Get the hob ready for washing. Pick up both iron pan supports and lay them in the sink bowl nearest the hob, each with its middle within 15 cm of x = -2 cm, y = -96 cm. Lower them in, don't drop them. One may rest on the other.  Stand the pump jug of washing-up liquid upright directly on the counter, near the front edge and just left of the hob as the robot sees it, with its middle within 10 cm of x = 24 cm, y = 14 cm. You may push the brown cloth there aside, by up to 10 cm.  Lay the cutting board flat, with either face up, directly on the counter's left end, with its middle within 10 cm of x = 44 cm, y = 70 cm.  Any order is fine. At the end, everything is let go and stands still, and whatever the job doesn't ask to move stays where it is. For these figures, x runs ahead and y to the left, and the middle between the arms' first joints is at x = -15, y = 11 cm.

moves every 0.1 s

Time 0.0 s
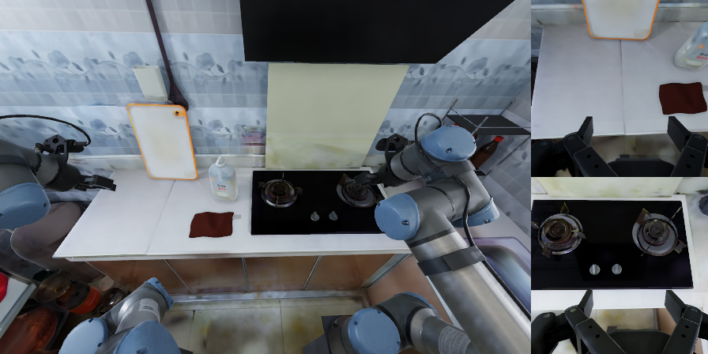C546 R591627363500589546600499502087 L371626355503588547600497500088

R492510510498501500483
R484521520495503501483
R472535534492505501484
R468542540490505501500
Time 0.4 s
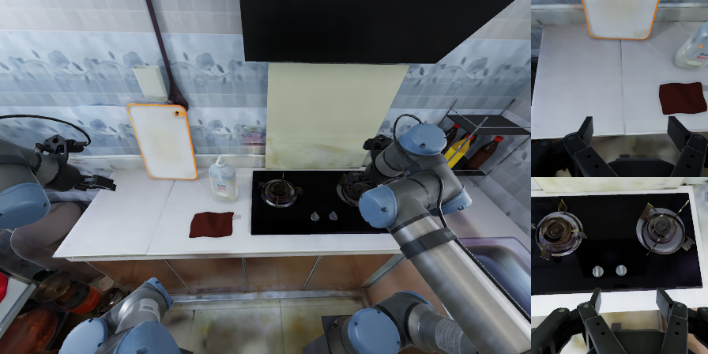C546 R585635371501592539600500498070 L371626355503588547600497500088

R462547546489505501500
R462548548489506501500
R460548549489507501500
R460548549489507501500
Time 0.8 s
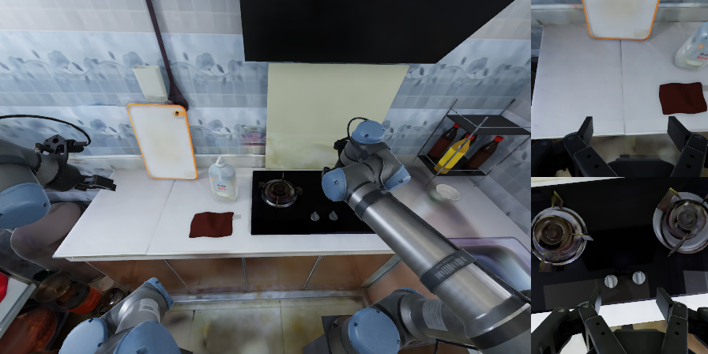C546 R572653388502597526600500491070 L371626355503588547600497500088

R460548548489506502500
R460549548489506502500
R460549548489506502500
R460549549488506501500
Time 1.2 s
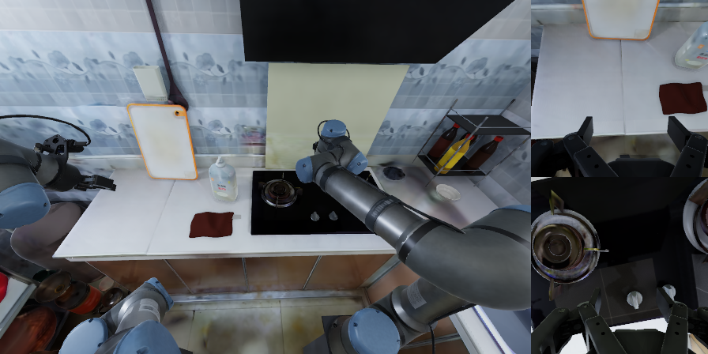C546 R558671406501599512598501483070 L371626355503588547600497500088

R464544544489506501500
R468539539491505501500
R477527527494504501500
R484519519496502501500
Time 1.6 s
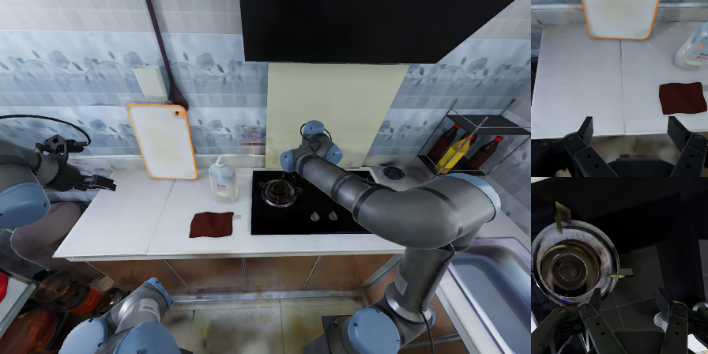C546 R548684419500600501597500477070 L371626355503588547600497500088

R492508508
R496504503
hold
hold
R499511500
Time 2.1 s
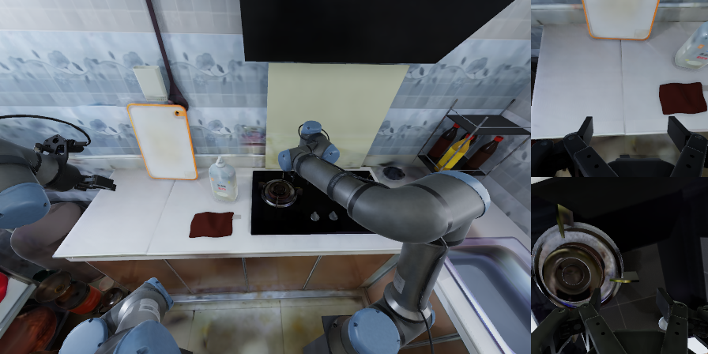C546 R547685421500600500597500477070 L371626355503588547600497500088

R498522499
R498533498
R497535498
R498531499
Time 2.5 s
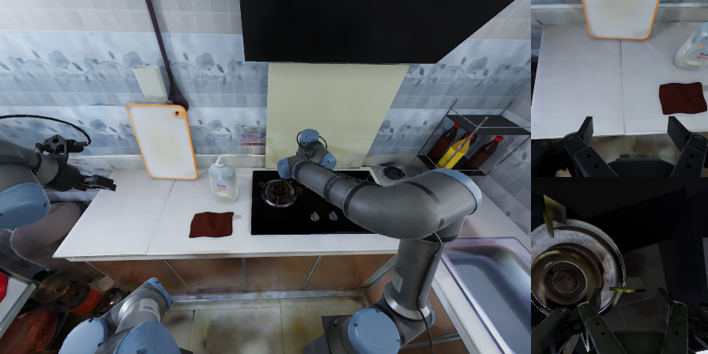C546 R547696420500600500597500477070 L371626355503588547600497500088

R499526499
R500516499
R500511499
R500503500499500500460
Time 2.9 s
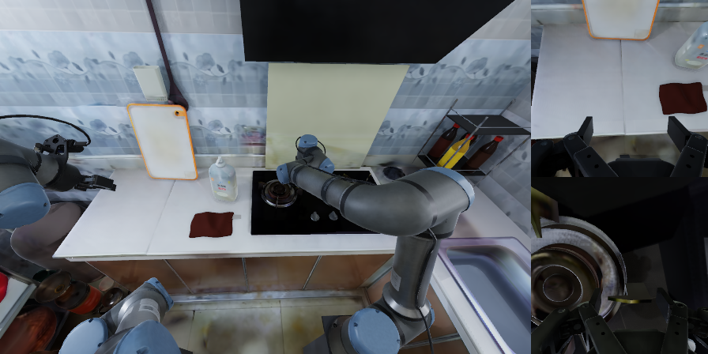C546 R546701420500600500597500477070 L371626355503588547600497500088

R500499500499500500460
R500497500500500500460
R500498500500500500460
R500498500501500500460
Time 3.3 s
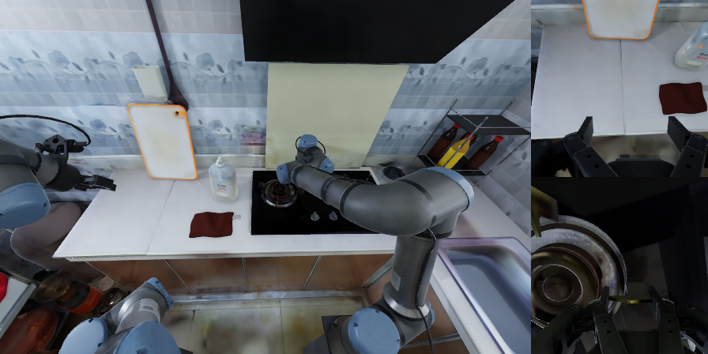C546 R546701420500600500597500477050 L371626355503588547600497500088

R500499500500500500460
R500499501500500500460
hold
R500489501
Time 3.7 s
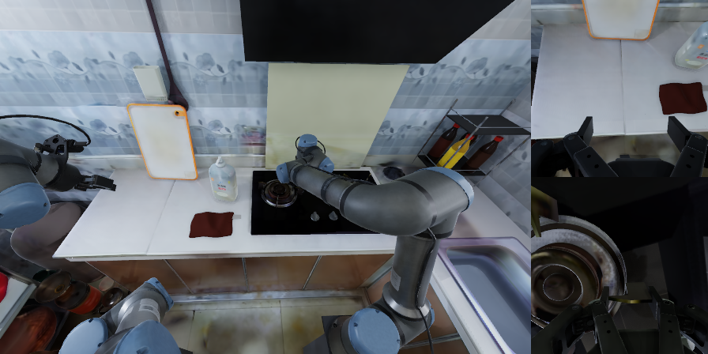C546 R546701420500600499597500477050 L371626355503588547600497500088

R500479500
R500458500
R500445500
R499448501
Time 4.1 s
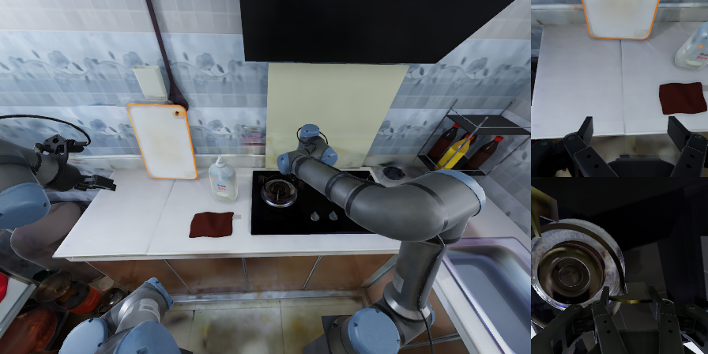C546 R546686420500600499597500477050 L371626355503588547600497500088

R500461501
R500481500
R500491500
hold
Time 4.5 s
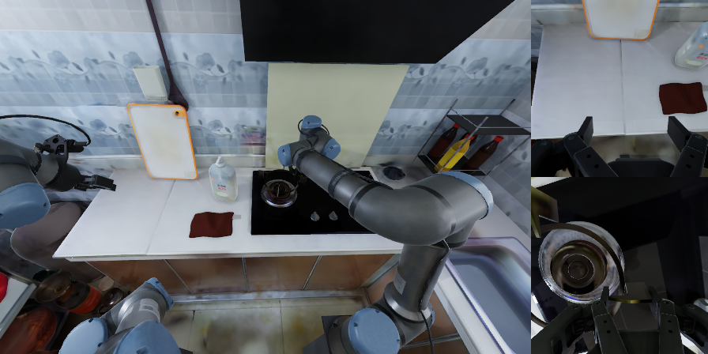C546 R546679420500600499597500477050 L371626355503588547600497500088

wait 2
R516499497501497500490
R532499494501494500490
R556500490500489500490
R565500488500487500490
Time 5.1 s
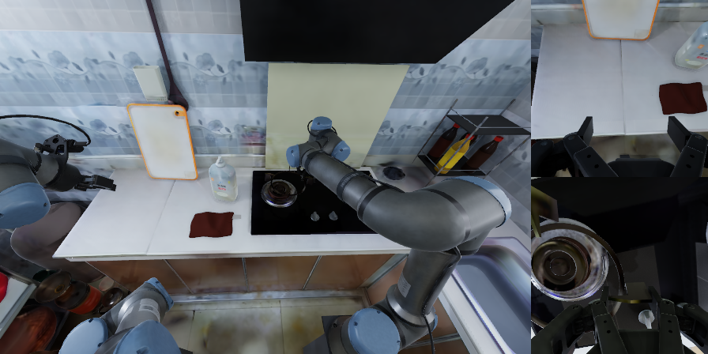C546 R559679418500600500599500485050 L371626355503588547600497500088

R575500486500485500490
R576500485500484500490
R578500485500484500490
R578500485500484500490
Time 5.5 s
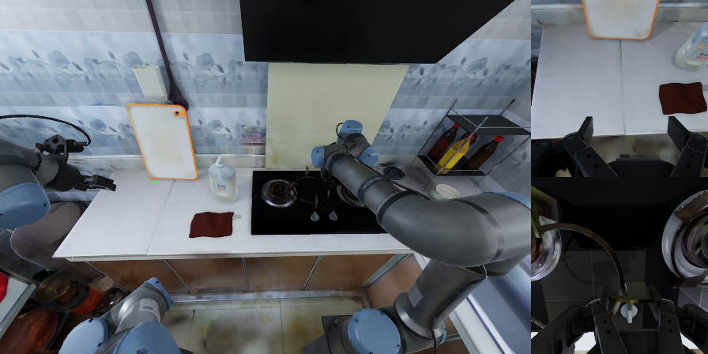C546 R586679412500600500600500505050 L371626355503588547600497500088

R578500485500485500490
R578500485500484500490
R578500485500484500490
R578500485500484500490
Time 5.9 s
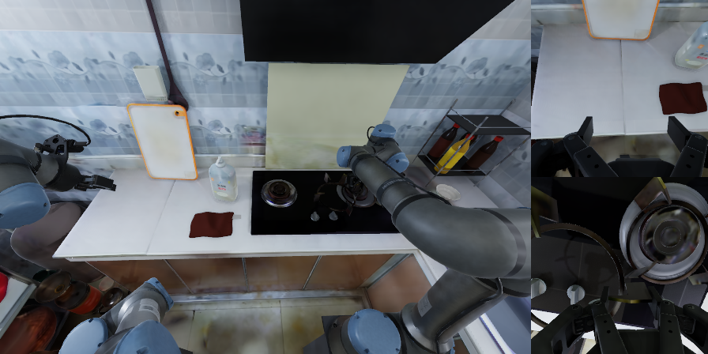C546 R615679406500600500597500525050 L371626355503588547600497500088

R578500485500484500490
R577501486500484500490
R578501486499484500490
R578501486499484500490
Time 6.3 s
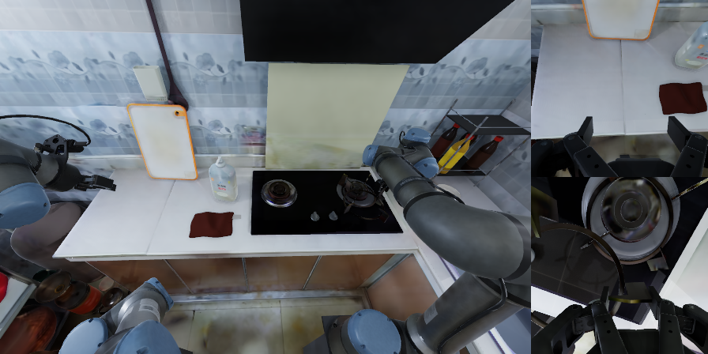C546 R643679400500600500590500544050 L371626355503588547600497500088

R578500485500484500490
R578501485500484500490
R578501485500485500490
R578501486499484500490
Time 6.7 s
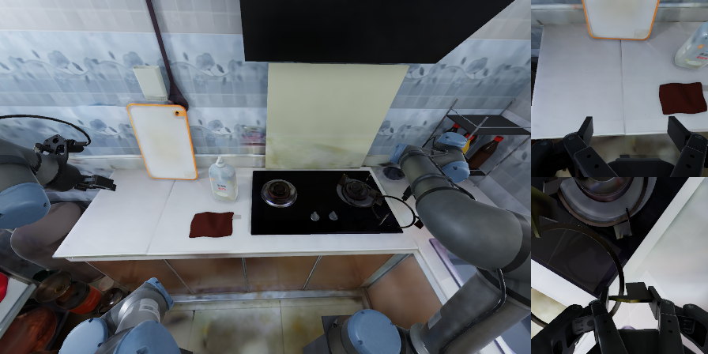C546 R671679394500600500579500561050 L371626355503588547600497500088

R577501484500484500490
R577501484500484500490
R572504475500486500490
R568506470500487500490
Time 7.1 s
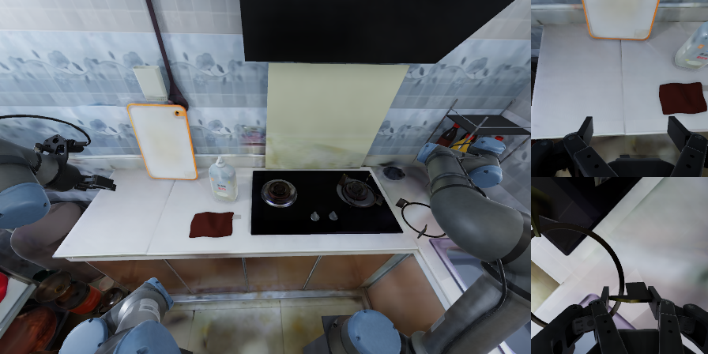C546 R697680386500600500566500575050 L371626355503588547600497500087

R560511456499489500490
R556513450500490500490
R552515442499492500490
R550517440500492500490
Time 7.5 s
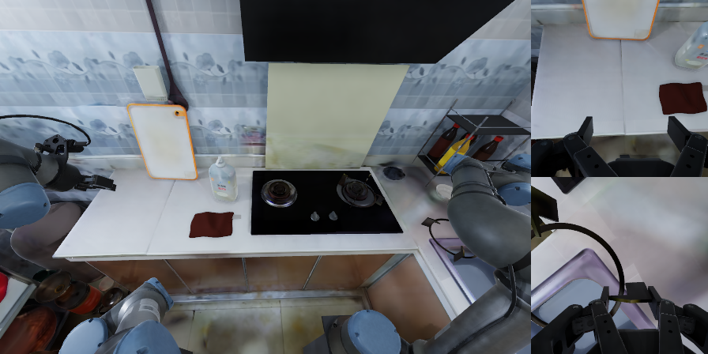C546 R717684367500600500556500583050 L371626355503588547600497500087

R549517440499492500490
R549517439500491500490
R549517440499492500490
R550516439500492500490
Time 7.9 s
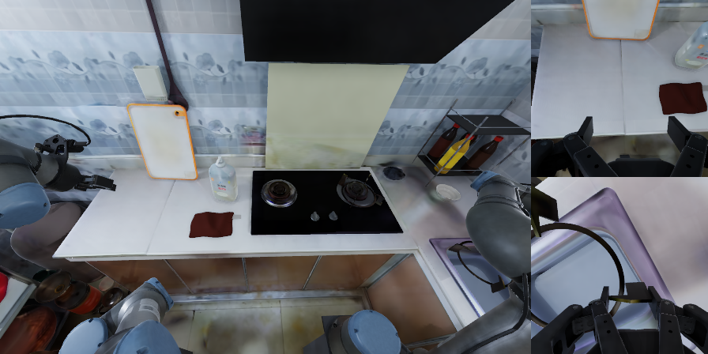C546 R734689345500600500547500588050 L371626355503588547600497500087

R549517441500492500490
R549518441500492500490
R541527451500493500490
R534536459500494500490
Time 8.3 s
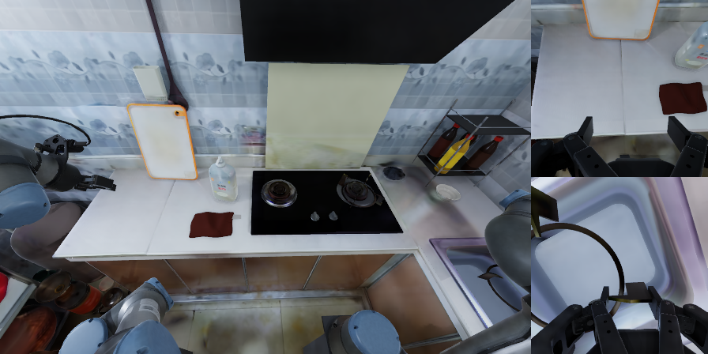C546 R750697325500600500539500592050 L371626355503588547600497500087

R521553474500496500490
R512565483
R503576494
R501579497
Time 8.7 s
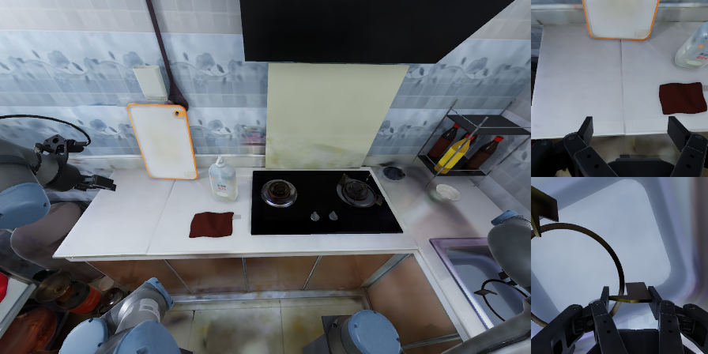C546 R755720319501600501536499593050 L371626355503588547600497500087

R499577499
R499574499
R499562499
R499553499
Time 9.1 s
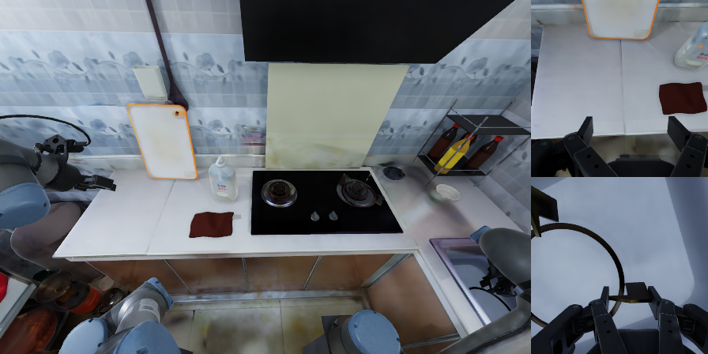C546 R755744319500600501536499593050 L371626355503588547600497500087

R499537499
R499527499
R499514499
R499509499
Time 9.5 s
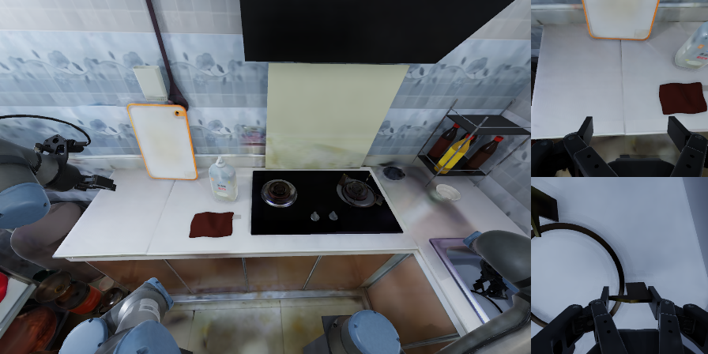C546 R755753319500600501536499593050 L371626355503588547600497500087

R499505499499500501520
R499504499499500501520
R499502499499500500520
R500502499500500500515
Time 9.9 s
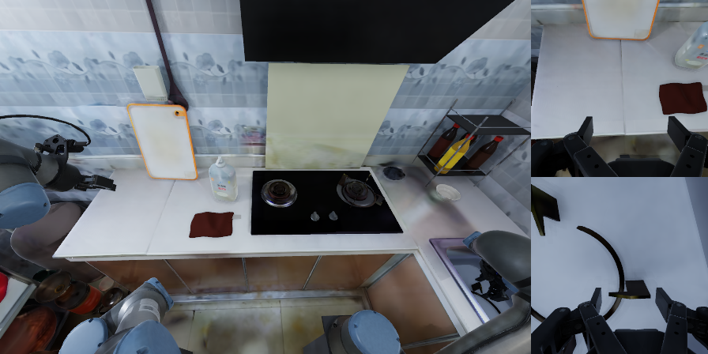C546 R754754319500600500536500593069 L371626355503588547600497500087

hold
hold
hold
hold
R500489500
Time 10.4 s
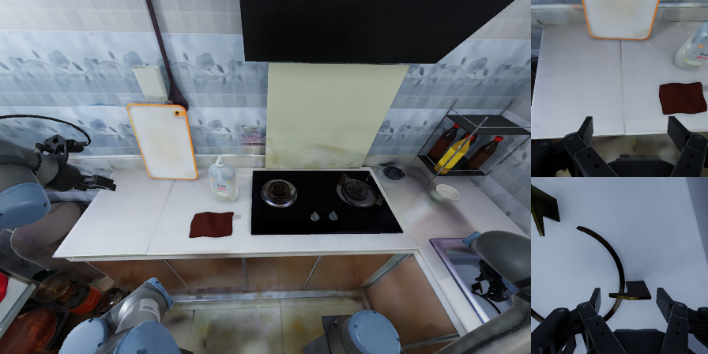C546 R754754319500600500536500593070 L371626355503588547600497500087

R500478500
R500457500
R501445501
R501431501
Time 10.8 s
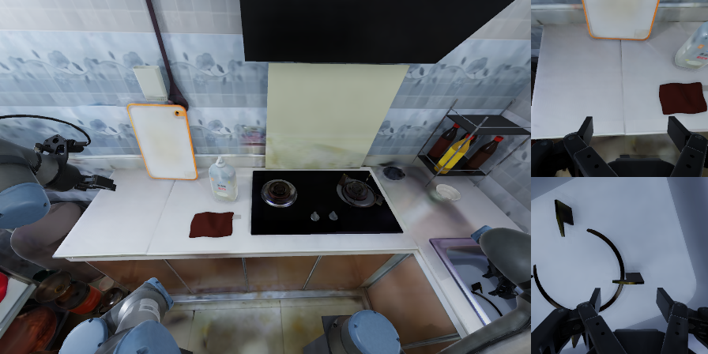C546 R754739319499600500536501593070 L371626355503588547600497500087

R502426501
R500423502
R498424503
R488434512500496499500
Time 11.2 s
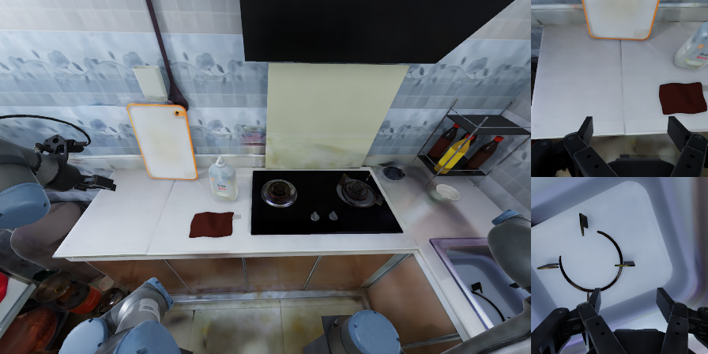C546 R753713319499600500536500593070 L371626355503588547600497500087

R479443520500494499500
R464459533500489500500
R454470539500488500500
R446479547500485500500
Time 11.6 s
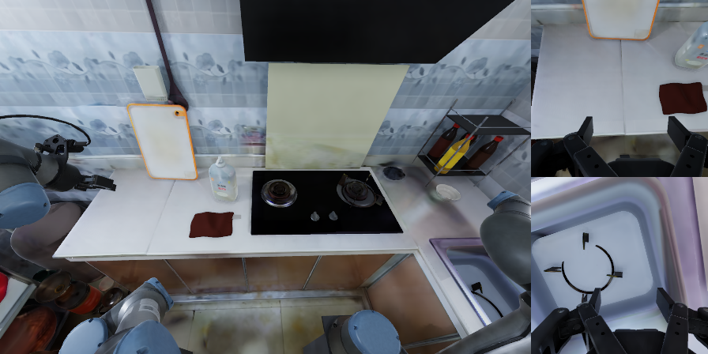C546 R741699331500600500524501597070 L371626355503588547600497500087

R444480549501485500500
R443481550500484500500
R442482550500484500500
R442482549500484500500
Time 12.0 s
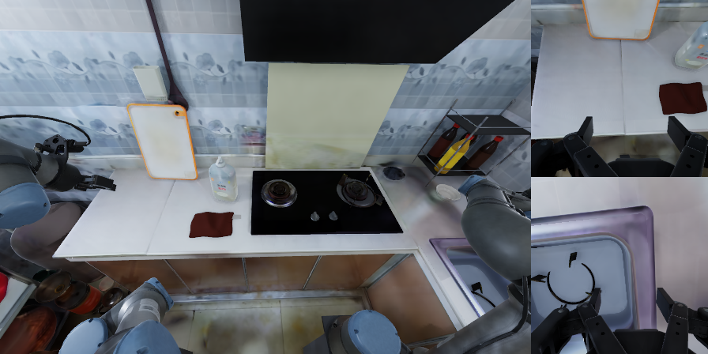C546 R721692350500600500504500600070 L371626355503588547600497500087

R443482549500485500500
R442483549500485500500
R442486550500484500500
R442490549500484500500
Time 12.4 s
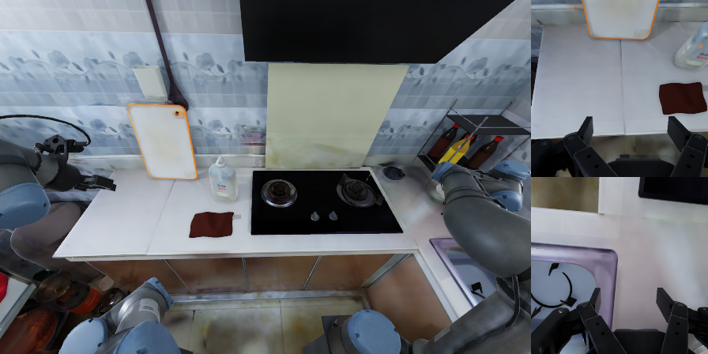C546 R701687368500600500485500599070 L371626355503588547600497500087

R442493550500484500500
R441496550500484500500
R441498550501484500500
R441499550500484500500
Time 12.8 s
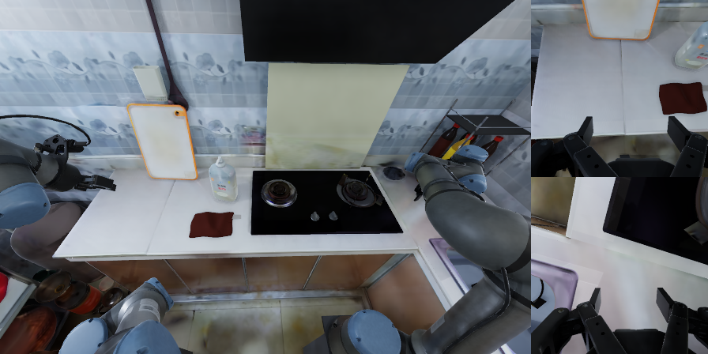C546 R681686387500600500465500594070 L371626355503588547600497500087

R441499551500484500500
R441499551500484500500
R442500551500484500500
R441499551500484500500
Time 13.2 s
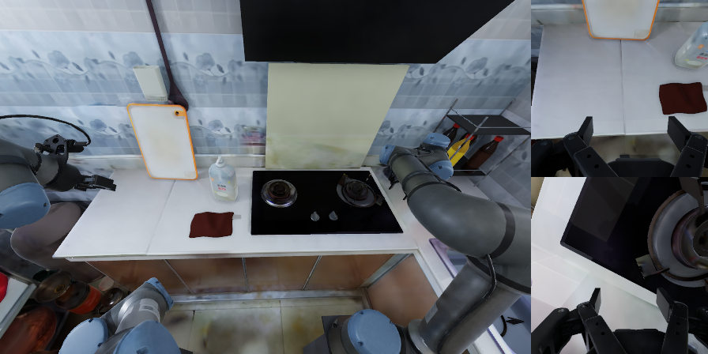C546 R660685406500600500447500585070 L371626355503588547600497500087

R441499551500484500500
R441500550501484500500
R442500551500484500500
R441500551500484500500
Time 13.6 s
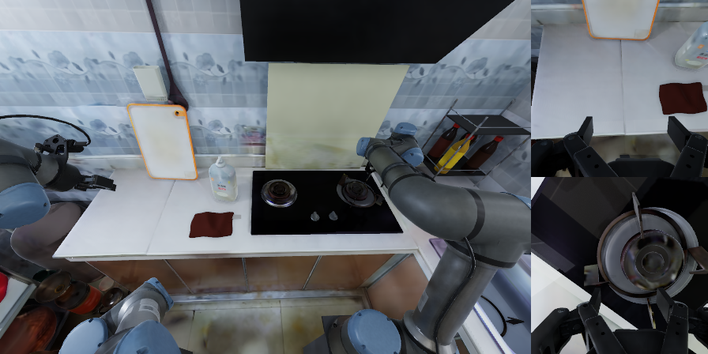C546 R640685425500600500432500573070 L371626355503588547600497500087

R441499551500484500500
R447500545500486500500
R454499540500487500500
R468500528500491500500
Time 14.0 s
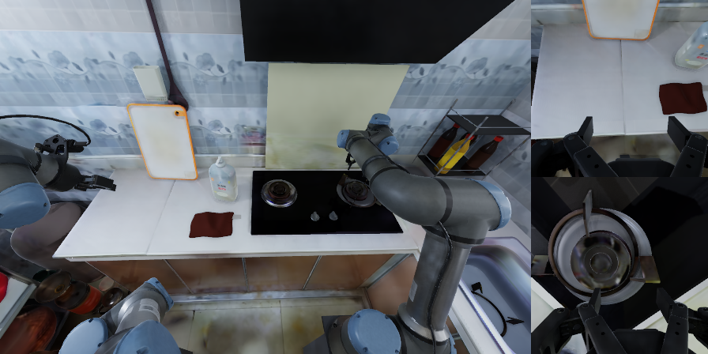C546 R622685441500600500420500560070 L371626355503588547600497500087

R477500519500494500500
R489500508
R494500504
hold
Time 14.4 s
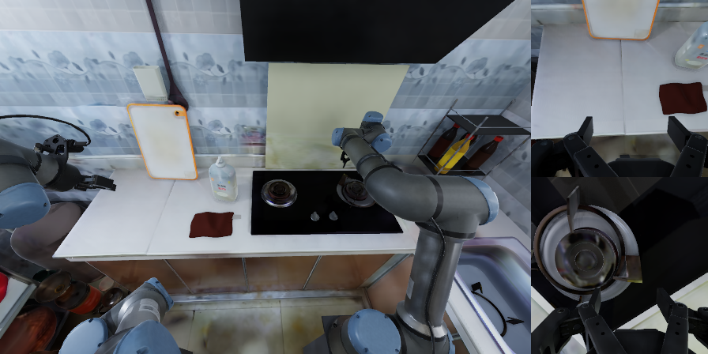C546 R618685444500600500418500557070 L371626355503588547600497500087

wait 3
R499511500
R498522500
R498534500
R497537500
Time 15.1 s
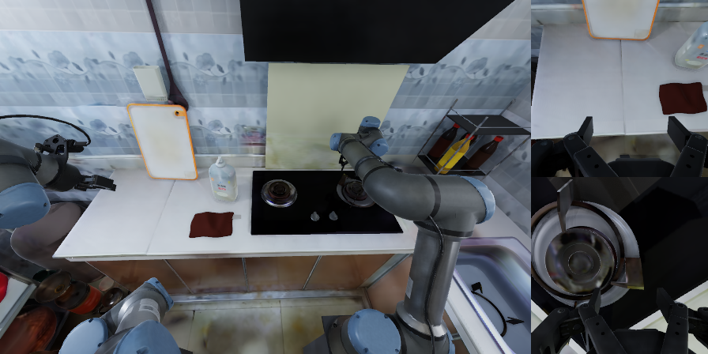C546 R617693445500600500418500557070 L371626355503588547600497500087

R498533499
R499527499
R500517499
R500512499
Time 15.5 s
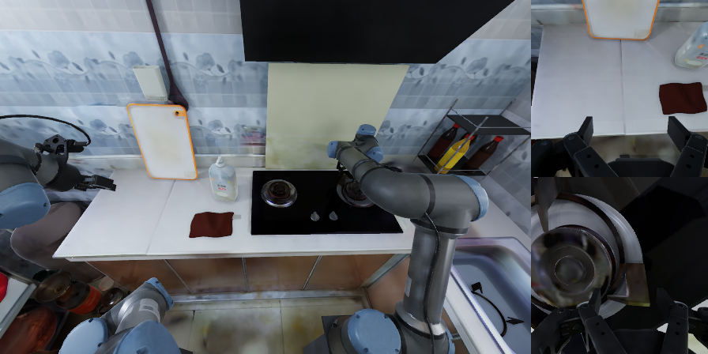C546 R617702445500600500418500557070 L371626355503588547600497500087

R500503499500500500460
R500498499500500500460
R500497499500500500460
R500497499500500500460
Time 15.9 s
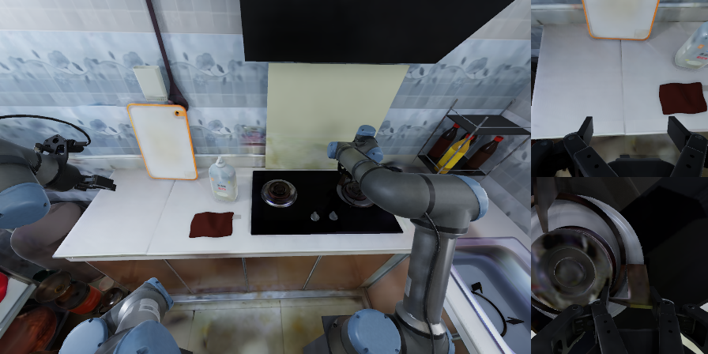C546 R617702444500600499418500557050 L371626355503588547600497500087

R500497500500500500460
R500497500500500500460
R500497501501500500460
hold
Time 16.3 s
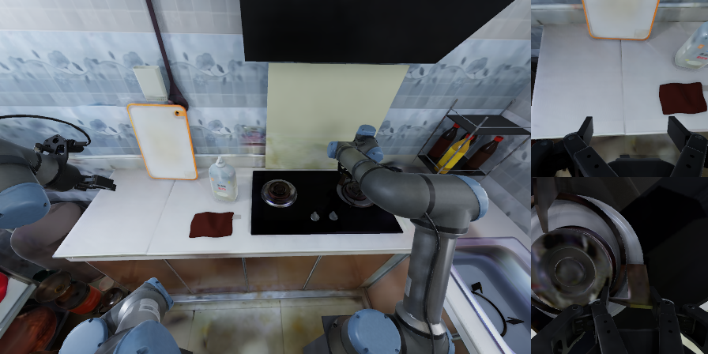C546 R617702445500600500418500557050 L371626355503588547600497500087

hold
R500491499
R500483499
R500469500
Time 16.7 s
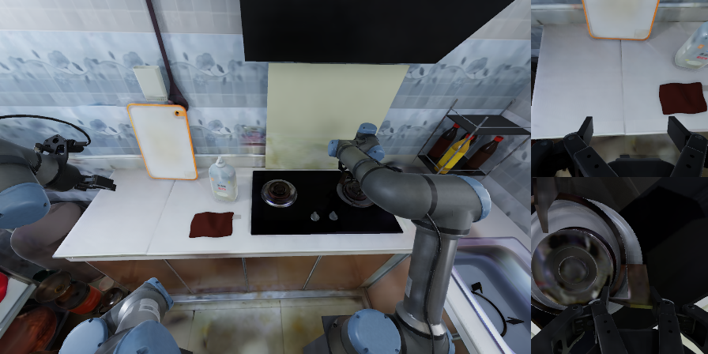C546 R617698444500600500418500557050 L371626355503588547600497500087

R500462501
R500464501
R500472501
R500485501
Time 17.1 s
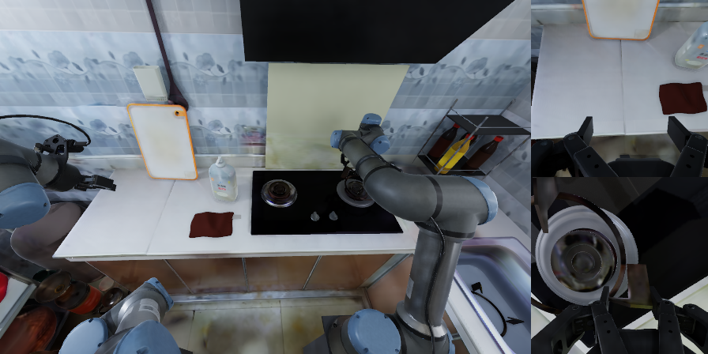C546 R617687444500600500418500557050 L371626355503588547600497500087

R500493501
hold
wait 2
R512499490500502500490
R525499479500503500490
